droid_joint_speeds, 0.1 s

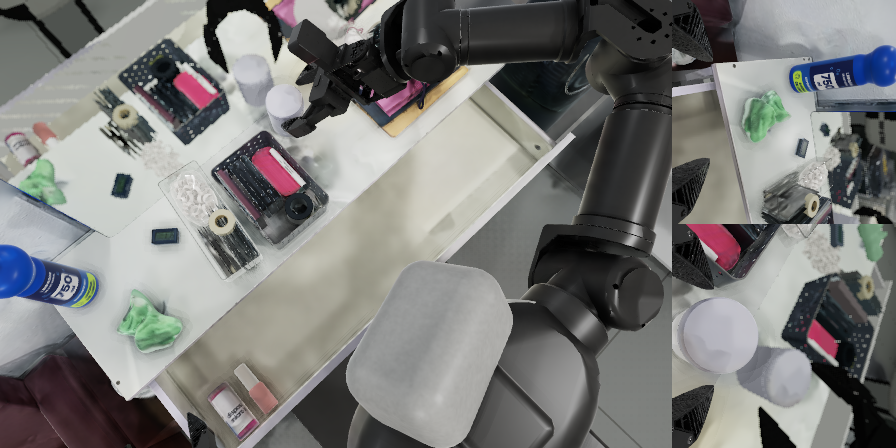R joints 62 -121 -62 -106 -110 35 -13, 570 -188 67, 57 35 -74, 52 -85 1, 92. L joints 44 29 95 -162 103 78 -1, 270 333 119, 78 -21 -58, -27 -96 -1, 92. Camera 164 62 880, 20 -18 -96, -68 -73 0

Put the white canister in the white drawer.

[0.12, -0.15, 0.02, 0.14, 0.03, -0.11, 0.02, 0.00, 0.00, 0.00, 0.00, 0.00, 0.00, 0.00, 0.00, 0.00]
